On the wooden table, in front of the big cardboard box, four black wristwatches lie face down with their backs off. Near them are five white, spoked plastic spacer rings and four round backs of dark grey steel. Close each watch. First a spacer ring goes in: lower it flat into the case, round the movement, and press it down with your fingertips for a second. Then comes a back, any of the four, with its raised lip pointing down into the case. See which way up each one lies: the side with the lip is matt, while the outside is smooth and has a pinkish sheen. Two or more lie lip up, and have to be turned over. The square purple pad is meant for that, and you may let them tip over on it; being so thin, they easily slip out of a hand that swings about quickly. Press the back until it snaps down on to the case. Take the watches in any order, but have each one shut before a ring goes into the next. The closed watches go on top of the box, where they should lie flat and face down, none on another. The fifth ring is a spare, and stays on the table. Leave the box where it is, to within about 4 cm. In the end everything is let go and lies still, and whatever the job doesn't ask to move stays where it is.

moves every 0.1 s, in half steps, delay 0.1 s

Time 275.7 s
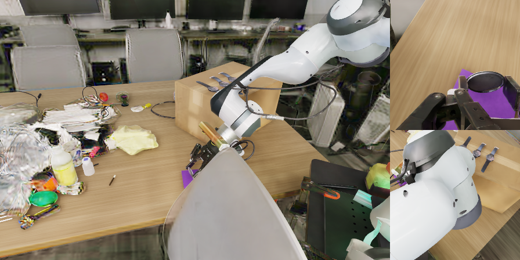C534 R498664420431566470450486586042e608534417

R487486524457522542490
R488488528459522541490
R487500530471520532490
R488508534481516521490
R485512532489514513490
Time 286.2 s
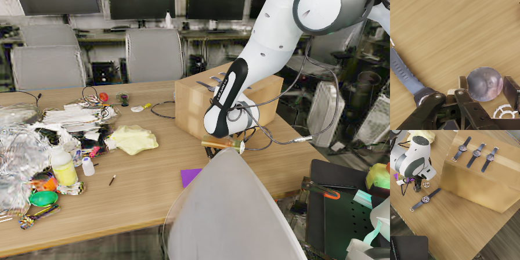C534 R531668435501600498403502526041e567510383

R560490524503476503490
R551488522502478501490
R545488522502480501490
R538488521504484501490
R531488519505486503490
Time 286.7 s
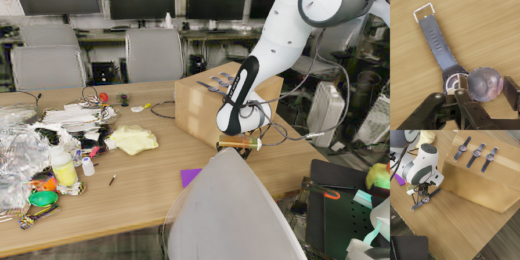C534 R542669439501600498401501512041e572508388

R527488516505488503490
R522488515504490501490
R520488516504492501490
R520488516504492501490
R520488516504492501490
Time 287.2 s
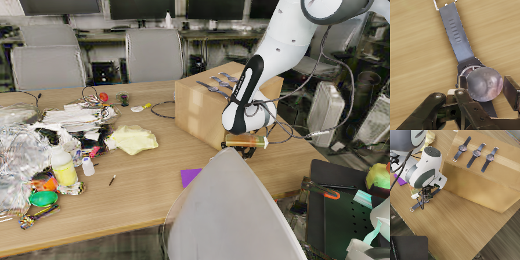C534 R546669441501600498400501506041e575508390

R518488514504494501490
R512488514504496501490
R507488511505498503490
R502488510
R504488509
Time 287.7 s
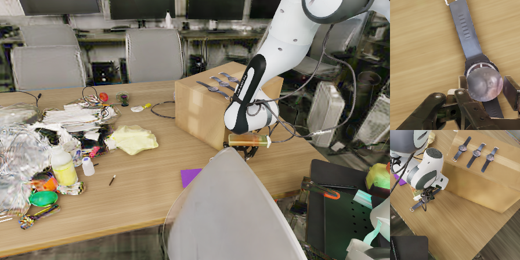C534 R548669441501600498400501503041e576507391

R504488509
R504490507
R503492505
R503496503
hold
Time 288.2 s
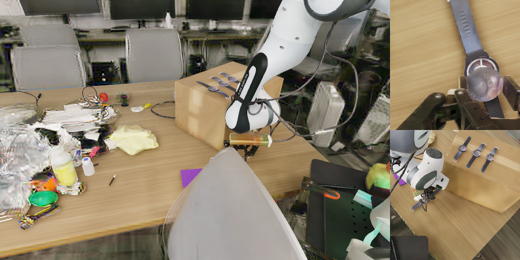C534 R549667442500600500400500503041e577506391

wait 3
R494512499
R487522497
R488526495
R490532494
R493532498
R496530501
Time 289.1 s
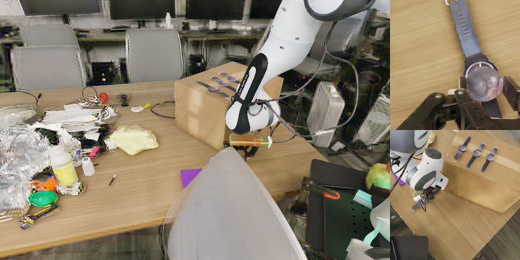C534 R548668441500600499400500502041e576507391

R497526503
R495524503
R495522503
R493522504
R493522504
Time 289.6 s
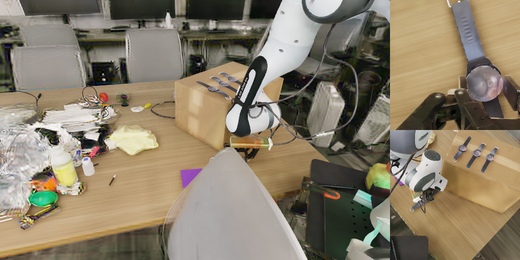C534 R549670440500600499400500502041e576508392

R493520504
R495524503
R495526503
R495532503
R493536504
R493536504
R491534506
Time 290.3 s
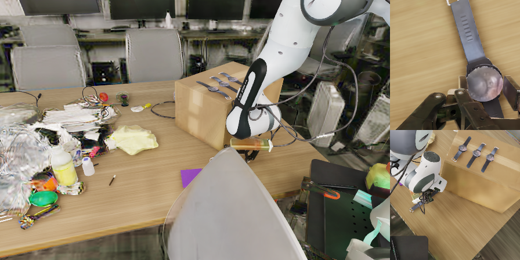C534 R549671440500600500400500502041e576509392

R492528508
R492526508
R493524506
R493524506
R493524506
R493524506
R493518506
